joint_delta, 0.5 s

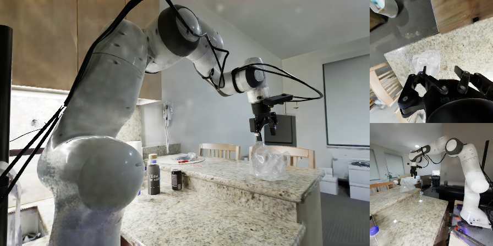R joints 3 18 -8 -87 0 118 -74, 711 -56 322, 21 -6 -98, -92 32 -22, 88. Camera -103 -344 381, 72 69 3, 69 -72 -3

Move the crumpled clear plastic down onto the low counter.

R459618524658536506381500
